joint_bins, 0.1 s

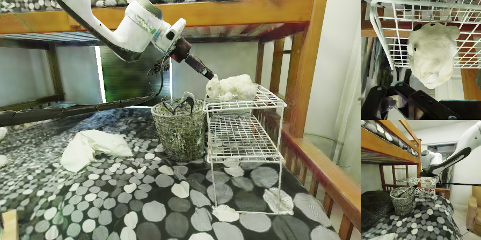R joints -15 14 30 -101 -66 129 92, 741 27 436, 57 -52 -63, 69 73 2, 88. Camera 219 -484 505, 57 76 -30, 80 -60 -1

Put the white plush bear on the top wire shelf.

129 126 128 128 131 126 126 254
